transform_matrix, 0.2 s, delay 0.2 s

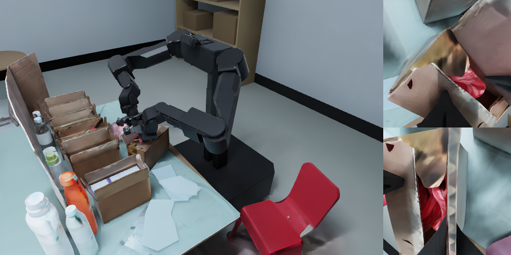R 500 -10 148, -4 37 -93, 44 -83 -35, 4. L 512 75 154, 7 -38 -92, -26 -90 35, 0. Base. Camera 905 990 893, -48 -67 -56, -81 58 0
right matrix: 0.896 0.442 -0.045 0.500 0.426 -0.827 0.366 -0.010 0.124 -0.347 -0.930 0.148; gripper: 0.004
left matrix: 0.962 -0.265 0.070 0.512 -0.219 -0.898 -0.382 0.075 0.164 0.352 -0.921 0.154; gripper: 0.000
base: 0.000 0.000 0.000

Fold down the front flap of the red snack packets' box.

right matrix: 0.904 0.421 -0.073 0.496 0.419 -0.841 0.343 -0.023 0.083 -0.340 -0.937 0.149; gripper: 0.020
left matrix: 0.965 -0.257 0.052 0.517 -0.221 -0.904 -0.366 0.086 0.141 0.341 -0.929 0.177
